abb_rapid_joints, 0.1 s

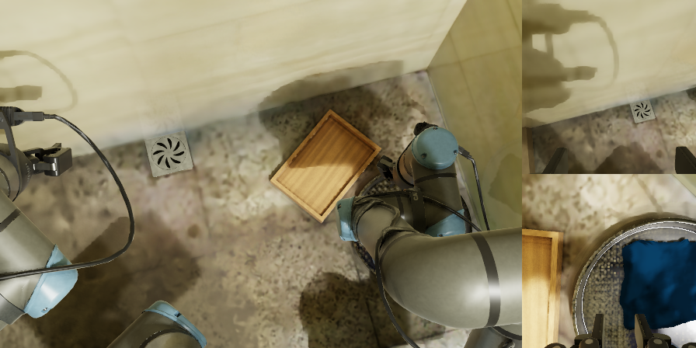R joints -82 -113 -134 -23 91 40, 434 -323 129, 1 0 -100, -54 -84 0, 29. L joints -45 -54 -110 -85 73 39, 375 317 619, 48 2 -88, 3 -100 -1, 88. Camera 83 -27 1684, 24 0 -97, 1 -100 0
T_ROB_R: MoveAbsJ [-82.4,-113.4,-133.8,-23.0,91.5,40.2], vmax, fine, tool0;
T_ROB_R: g_MoveTo 29.2;
T_ROB_L: MoveAbsJ [-45.5,-54.2,-109.9,-84.6,72.8,39.5], vmax, fine, tool0;
T_ROB_L: g_MoveTo 87.6;

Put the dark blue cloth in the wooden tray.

T_ROB_R: MoveAbsJ [-83.6,-123.6,-133.8,-13.0,91.5,38.9], vmax, fine, tool0;
T_ROB_R: g_MoveTo 29.8;
